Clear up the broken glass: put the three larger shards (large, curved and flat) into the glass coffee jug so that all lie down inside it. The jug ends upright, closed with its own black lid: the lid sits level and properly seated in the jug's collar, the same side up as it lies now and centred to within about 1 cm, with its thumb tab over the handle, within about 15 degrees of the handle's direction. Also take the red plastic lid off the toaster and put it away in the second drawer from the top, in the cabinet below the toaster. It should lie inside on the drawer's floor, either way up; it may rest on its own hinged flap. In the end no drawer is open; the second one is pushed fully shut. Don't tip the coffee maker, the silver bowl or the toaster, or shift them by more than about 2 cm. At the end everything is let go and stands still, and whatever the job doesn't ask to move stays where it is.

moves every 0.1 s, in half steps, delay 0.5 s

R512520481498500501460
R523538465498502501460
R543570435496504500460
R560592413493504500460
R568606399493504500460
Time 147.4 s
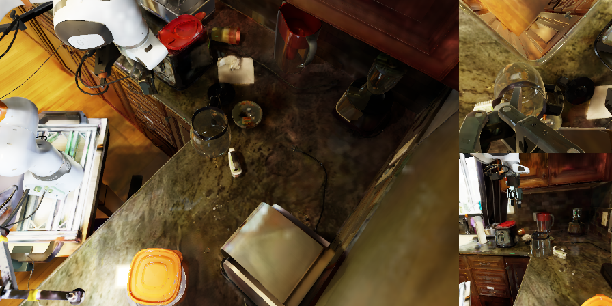C564 R453683399504599516493485599089e333622363

R569612398493502500468
R569610398493502500477
R570608399491502501486
R570606399491502501500
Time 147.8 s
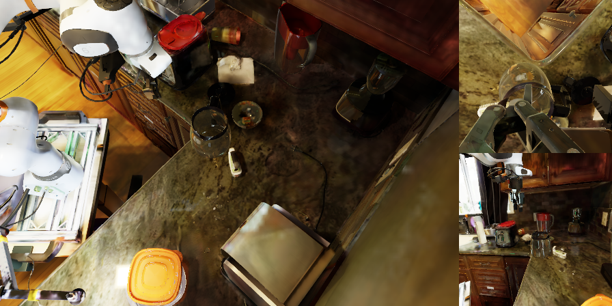C564 R456690392503599514496486599058e337622363

R570606399491502501500
R572606398493502500500
R574606397493502500500
R576604398491502501500
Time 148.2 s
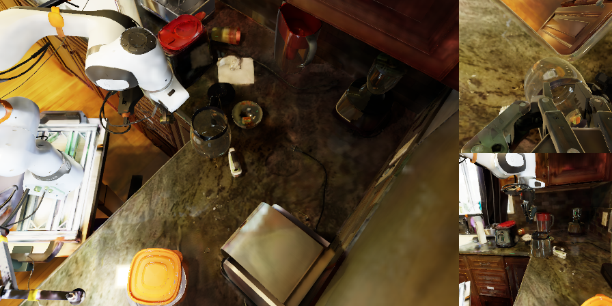C564 R466706377502599511499489599026e346621363

R580602396491502501500
R583602397491502501500
R584604396491502501500
R584604396491502501500
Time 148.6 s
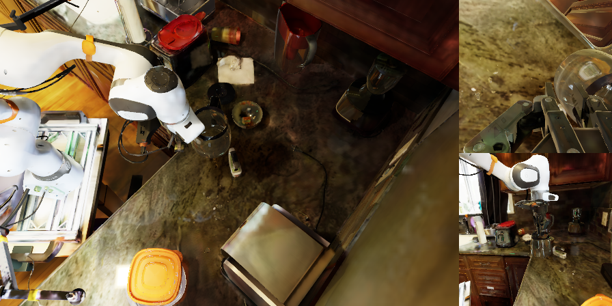C564 R475723363502600508501492600026e359622362

R586604395491502501500
R577590407491502501500
R571576420493502500500
R557552443495500499500
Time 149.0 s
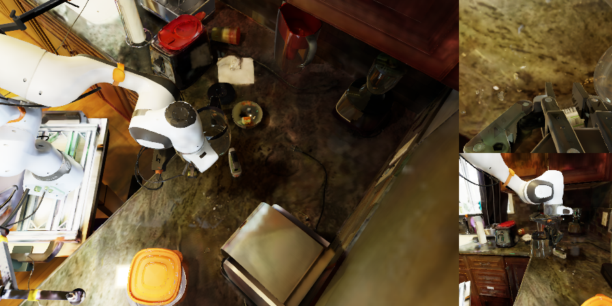C564 R483739348501600505504495600026e374626361

R545532459
R534514475
R525500483
R519494489
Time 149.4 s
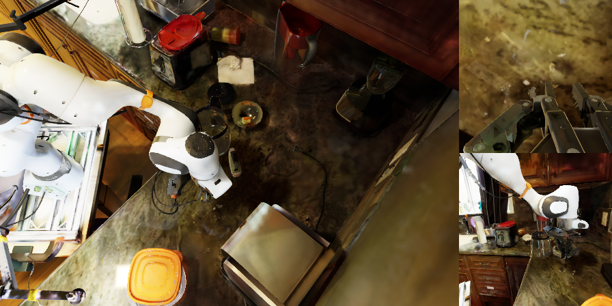C564 R492754335499600501507499600026e388633358

R514494492
R511494491
R509496492
R508496493
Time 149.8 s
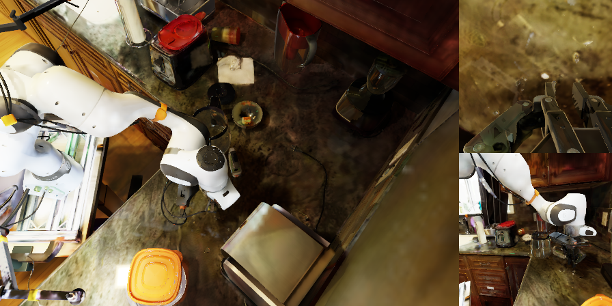C564 R496759331499600500507500600026e394637357

R506498494
R503500498
hold
hold
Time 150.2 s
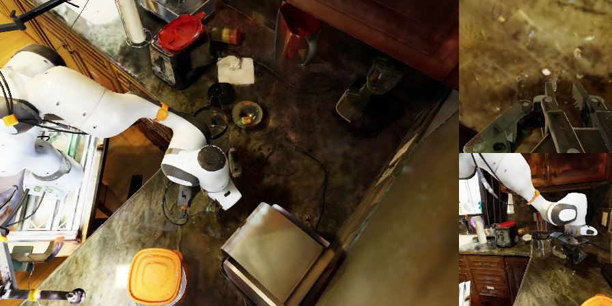C564 R497758330500600500507500600026e395637357

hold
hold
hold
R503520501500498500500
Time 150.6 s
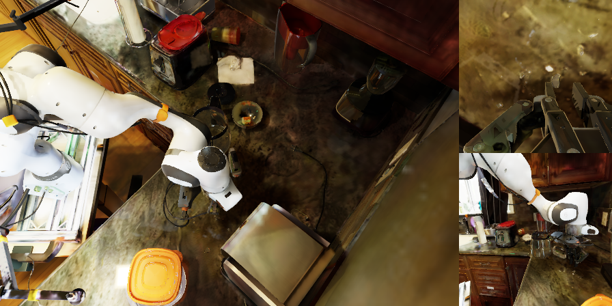C564 R498758330500600500506500600026e395638357

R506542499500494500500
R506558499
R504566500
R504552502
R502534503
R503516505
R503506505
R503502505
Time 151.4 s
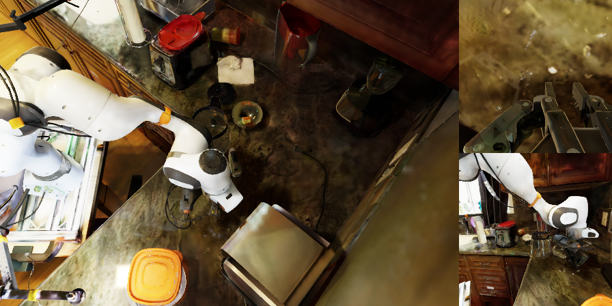C564 R498764329500600499504501600026e398640356

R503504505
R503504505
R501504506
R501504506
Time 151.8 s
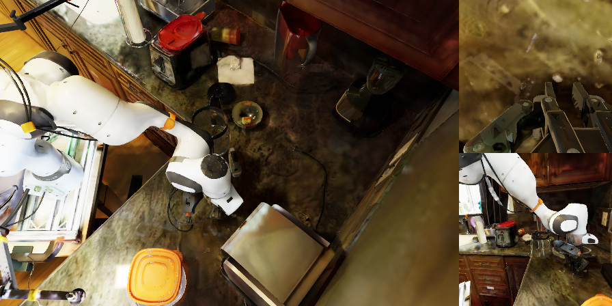C564 R498769329500600498503502600026e400642356

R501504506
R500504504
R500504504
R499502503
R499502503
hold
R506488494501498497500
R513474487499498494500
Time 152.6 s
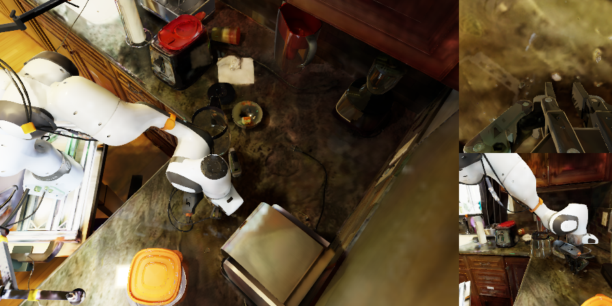C564 R499769329500600499504501600026e400642356

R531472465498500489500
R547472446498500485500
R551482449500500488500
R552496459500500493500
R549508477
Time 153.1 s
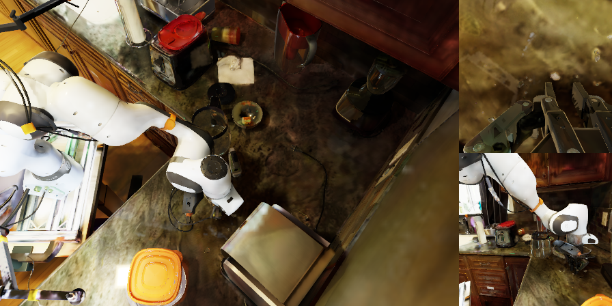C564 R499769329501600500503500600026e400642355

R548514490
R536514497
R525510499
R514502496
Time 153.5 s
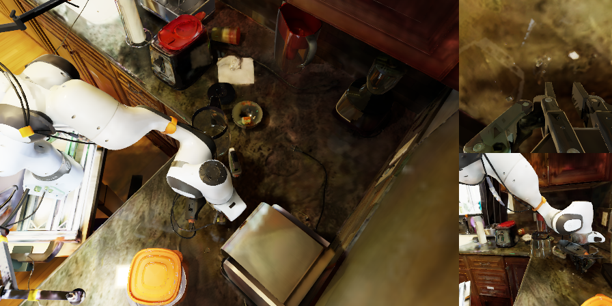C564 R505766322508600499503500600026e402644354

R500500500500500500500
hold
hold
hold
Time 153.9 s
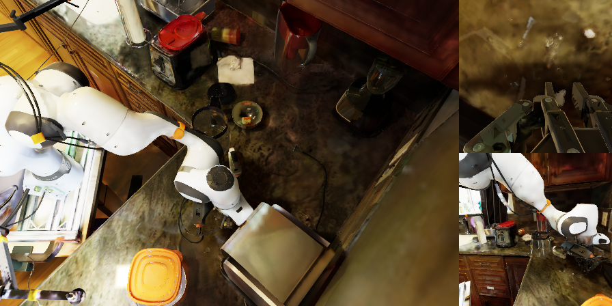C564 R511769322509600499503500600026e405647353

R498502501
R498504501
R498504501
R498504501
R498504501500500500474
R498504501500500500474
R499504498500500500477
R496504498500500500486
R497504495498500501490
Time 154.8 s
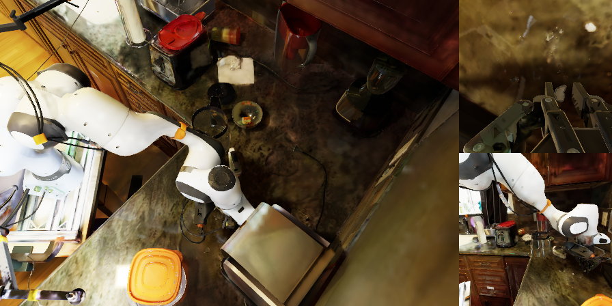C564 R511769322509600500503500600026e406648353

R497504495498500501490
R497504495498500501490
R497504495
R497504495
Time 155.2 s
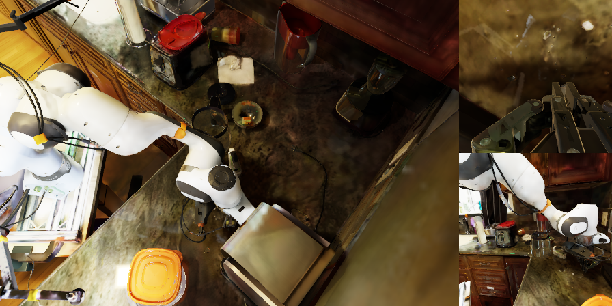C564 R512769322509600500503500600010e405647353

R497504495
R497504495
R497504495
R497504495
R497504495
R497504495
R497504495
R497504495
R497504495
R497504495
R484492505
R473478516
R457454542498504501490
R443428569498508501490
R442398598499518498490
R447374614496524498490
R447362618496530498490
R445360615495532499490
R442360609495542503490
R442362602497550507490
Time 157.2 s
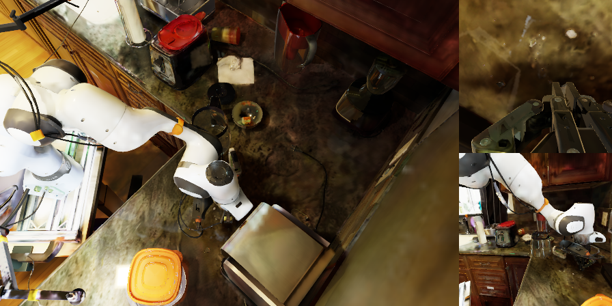C564 R509766329509600501506499600010e402643355

R447362597497558511490
R451362593498562513490
R453372596497568514490
R457382603497572514490
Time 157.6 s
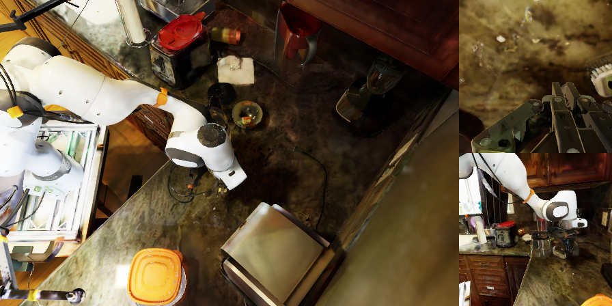C564 R507749349512599499520499598010e392635362

R450416614498574513490
R443444623502574511490
R443476604500564507490
R444494585500552507490
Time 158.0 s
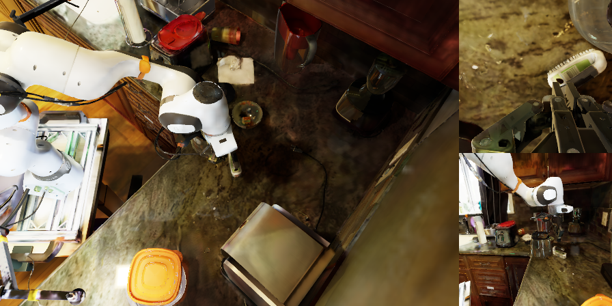C564 R501732366507600498546498589010e383630366

R449498551499538505490
R455496530500530504490
R466488509499520503490
R472482500498514501490
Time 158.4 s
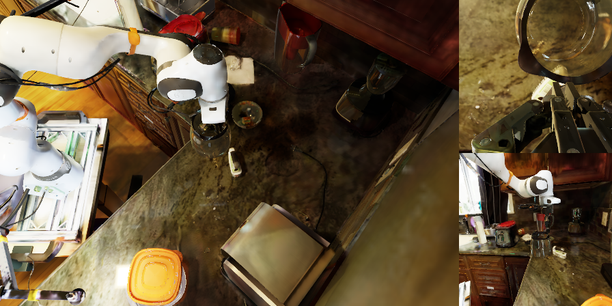C564 R497724386502600499573499568010e380628369

R476478496500510500490
R477476497499508498490
R477476497499506498490
R479476496
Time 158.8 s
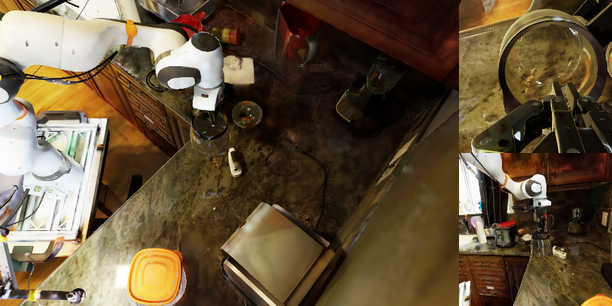C564 R493727394499600500582501557010e379628371

R482478497
R484484496
R490494495
R494500494
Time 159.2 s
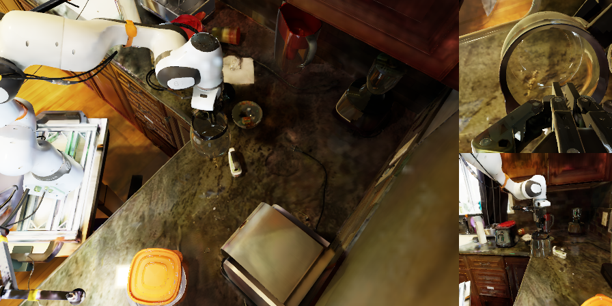C564 R492727394499600500584501555010e379628370

R500504493
R504504495
R505504497
R504502500
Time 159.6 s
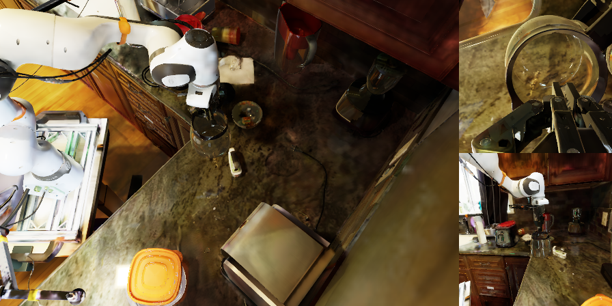C564 R490723395501600500585499553010e376627370

R505502501
R505502501
R505502501
R505502501
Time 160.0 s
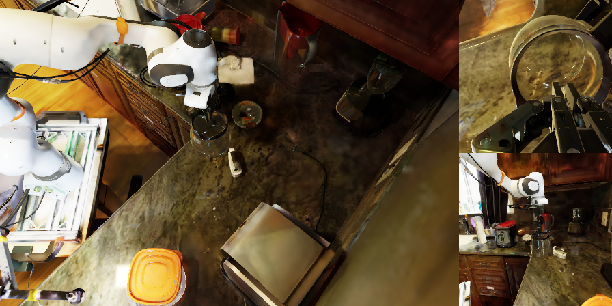C564 R489724394500600500585500553010e375626370

R507502500
R507500500
R505498501
R503498501
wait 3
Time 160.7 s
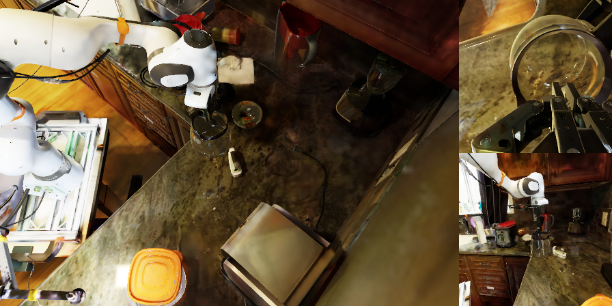C564 R489724394500600499585500553010e375627370

hold
R499514503
R499526505
R499554505
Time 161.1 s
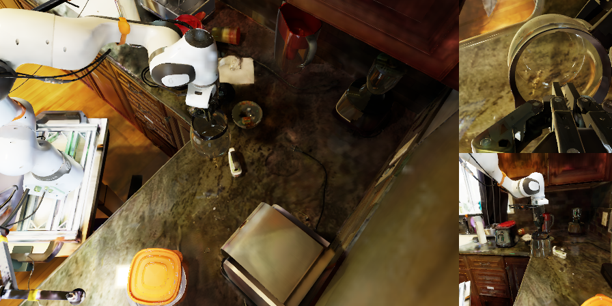C564 R490724394500600499585501553010e376627370

R500578507
R501598506
R501608506
R500596504
R500580504
R500554504
R500534504
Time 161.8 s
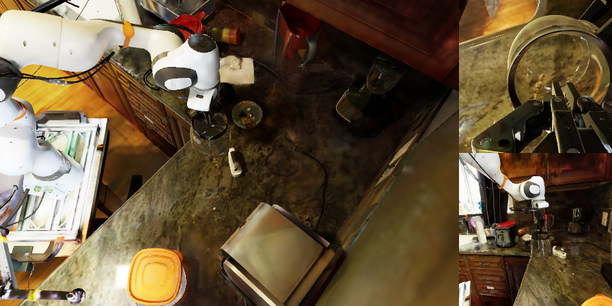C564 R490732394498600498585503553010e379628371

R499518505
R499508505
R498504504
R498504504
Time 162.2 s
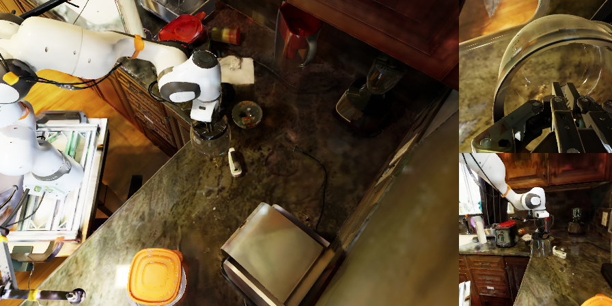C564 R490745394497600498584503554010e384630372

R498504504
R498504504
R496502505
R495500503
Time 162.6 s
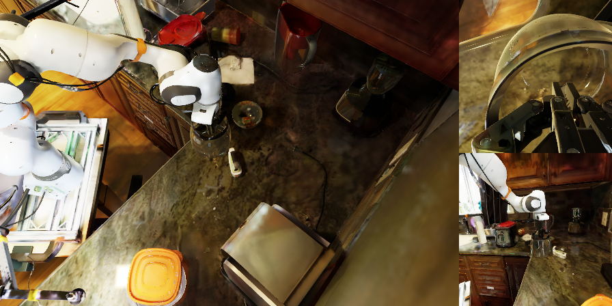C564 R490747394498600498584503554010e385631373

R493496504
R495494503
R495492503
R497494502
hold
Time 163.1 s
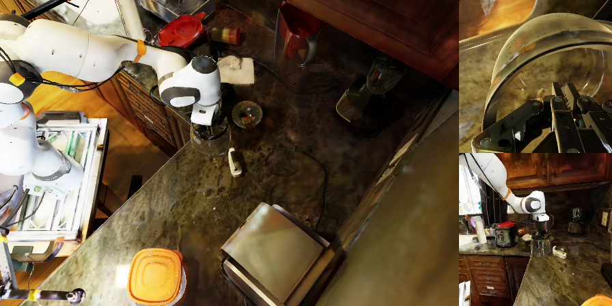C564 R490748394500600498584501554010e385631373

hold
hold
hold
hold
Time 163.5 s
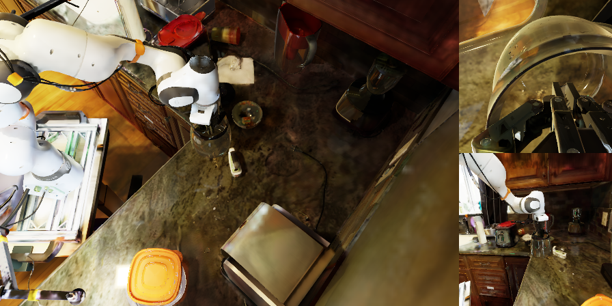C564 R490748395500600499584500553010e384631372

R502502499499500503514
R502502499499500503506
R502502499499500503506
hold
hold
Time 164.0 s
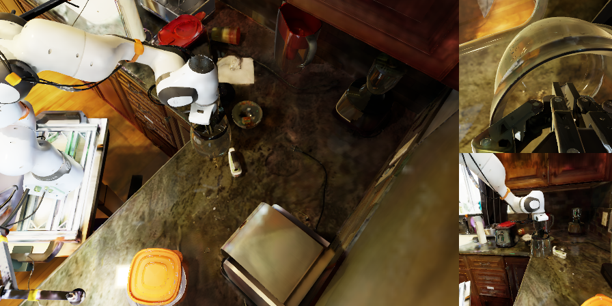C564 R489747395500600499585500553010e383630372

hold
hold
hold
R503500501
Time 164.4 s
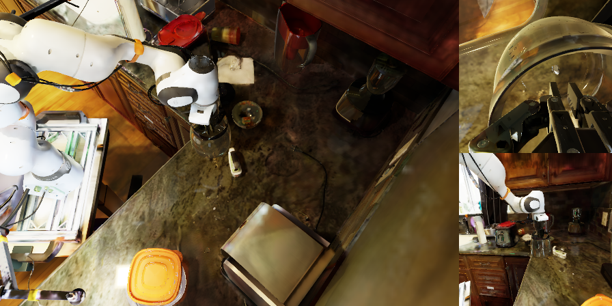C564 R489747395500600499585500553016e383630372

R505500501
R505500501
R503472501
R501444502
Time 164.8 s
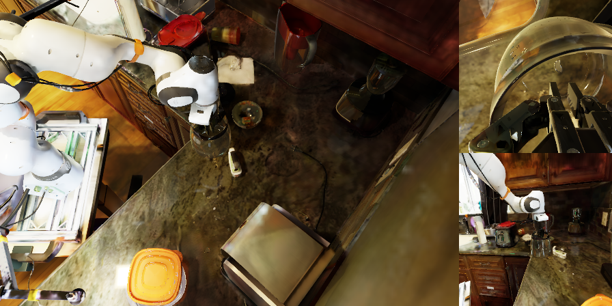C564 R489747395499600499585501553016e383630372

R500398500
R497362499
R491354473501510497500
R488360444501522497500
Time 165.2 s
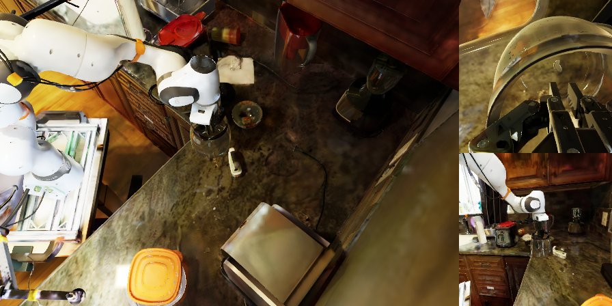C564 R490747395499600499585502553016e384630372

R484406400499542498518
R482448366498558501518
R484492349498568501516
R486520345499572498507
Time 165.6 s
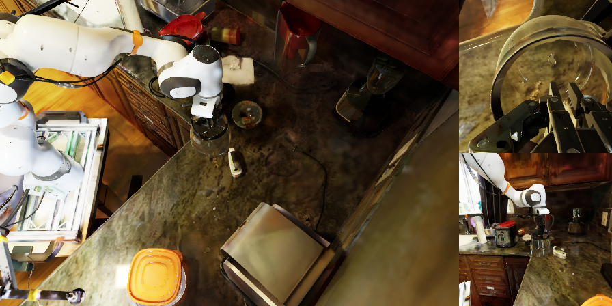C564 R491733395498600499585502553016e381629371

R485546355501572497500
R486562364501570495500
R492574370500568493500
R496580372499568491500
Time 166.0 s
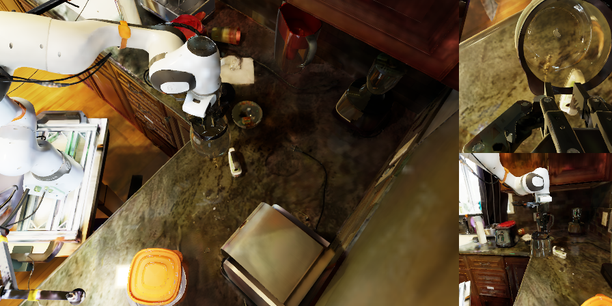C564 R491720378498600499595502531034e376627367

R497582371500554493500
R499582370499542494500
R498580368500530496500
R499578366500526496500
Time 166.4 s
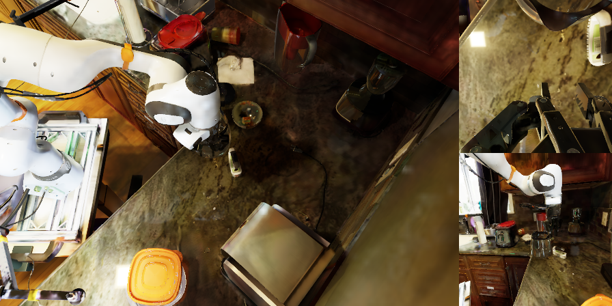C564 R490727355497600500600503496034e377627363

R500576365500522496500
R502574363497518495500
R505572361497518495500
R509572359497516495500
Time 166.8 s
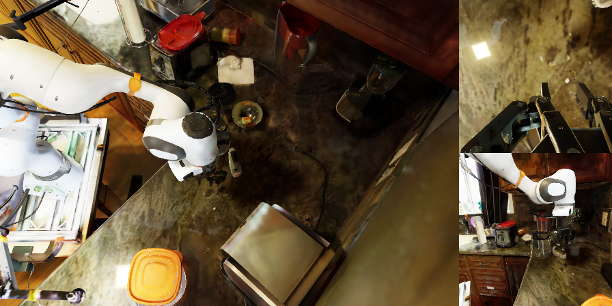C564 R489739335497600501596503472034e381629360

R510562377498514497500
R512552392496512498500
R515538424495508496500
R516524446495504496500
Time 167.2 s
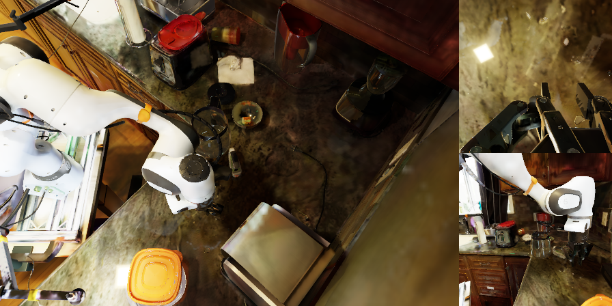C564 R487750315497600501592503461034e388633356

R515512467495500496500
R514504480497498495500
R511498487497498495500
R507496489497498495500
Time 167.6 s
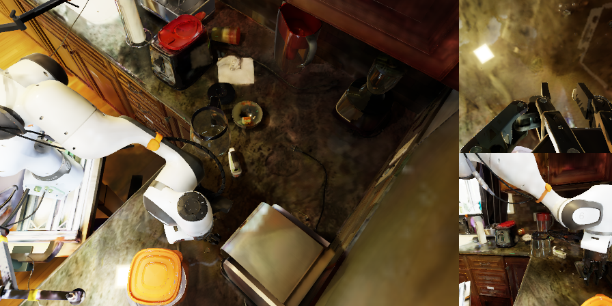C564 R486758299497600502589504454034e395638351

R504498488
R503498489
R502498492
R500500496
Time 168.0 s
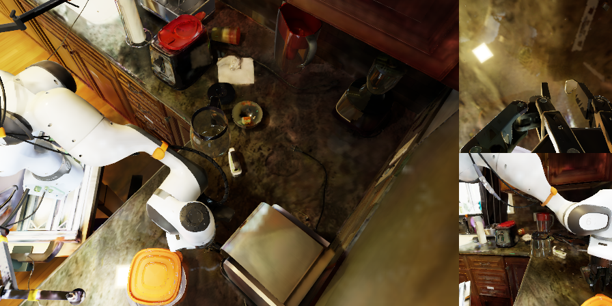C564 R487760296497600502588504453034e397640350

hold
R497502502
R496502505
R496502505
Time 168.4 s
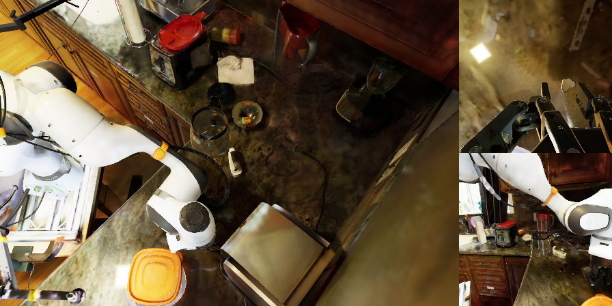C564 R488760295498600501589502454034e397640350

R498500504
hold
hold
hold
